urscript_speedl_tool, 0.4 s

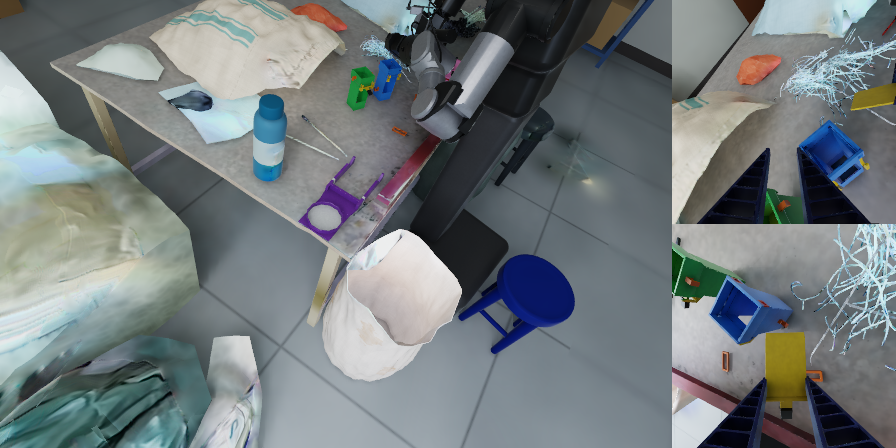R 421 708 1279, -36 90 -23, 34 36 87, 39. L 297 661 1212, -21 45 87, 89 46 -3, 29. Camera 868, 14 81 57, 99 -17 0

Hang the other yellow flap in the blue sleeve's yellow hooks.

speedl(in_tool([0.134, -0.001, -0.008, -0.01, 0.05, 0.69]), a=5) # right
rq_move(255) # right
speedl(in_tool([0.046, 0.021, 0.008, 0.48, 0.39, -0.37]), a=5) # left
rq_move(185) # left
